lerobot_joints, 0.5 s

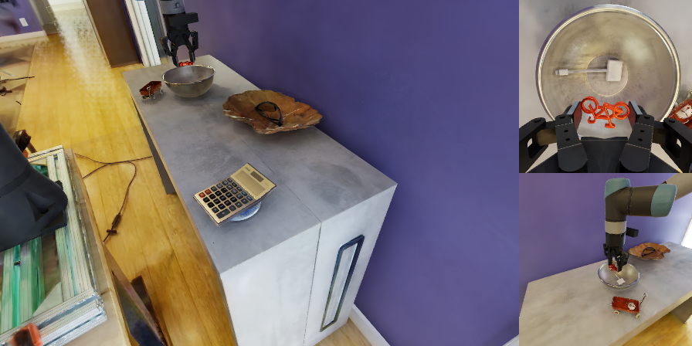R joints -147 -50 80 -120 -90 117, 520 504 120, 1 1 -100, -99 -10 -1, 53. Camera 197 -531 436, 39 66 -64, 84 -54 -4
{"j1.pos": -146.6, "j2.pos": -50.3, "j3.pos": 80.4, "j4.pos": -120.4, "j5.pos": -89.8, "j6.pos": 117.4, "grip.pos": 62}

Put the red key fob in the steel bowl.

{"j1.pos": -146.9, "j2.pos": -49.7, "j3.pos": 80.3, "j4.pos": -120.4, "j5.pos": -90.0, "j6.pos": 117.9, "grip.pos": 50}
